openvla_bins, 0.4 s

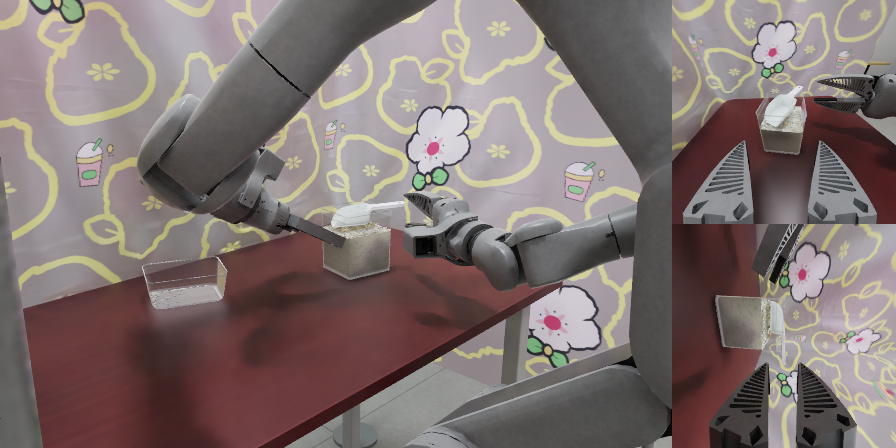R 145 -24 1213, -34 -24 91, -7 -96 -28, 49. L -36 19 1207, 66 33 68, 65 20 -73, 119. Camera 438, 0 -96 -27

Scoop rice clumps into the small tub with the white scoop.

116 121 152 128 131 126 82 146 142 146 128 128 128 255
